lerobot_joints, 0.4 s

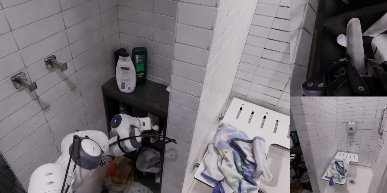R joints 22 88 -49 -70 22 170 56, 810 -217 -80, 45 -56 -70, 78 63 1, 25. Camera -93 -169 915, 78 1 -63, 1 -100 0
{"j1.pos": 21.8, "j2.pos": 88.2, "j3.pos": -49.1, "j4.pos": -69.7, "j5.pos": 21.8, "j6.pos": 170.4, "j7.pos": 56.0, "grip.pos": 28}

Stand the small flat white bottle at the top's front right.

{"j1.pos": 22.7, "j2.pos": 85.5, "j3.pos": -48.7, "j4.pos": -72.8, "j5.pos": 21.2, "j6.pos": 171.0, "j7.pos": 55.0, "grip.pos": 0}
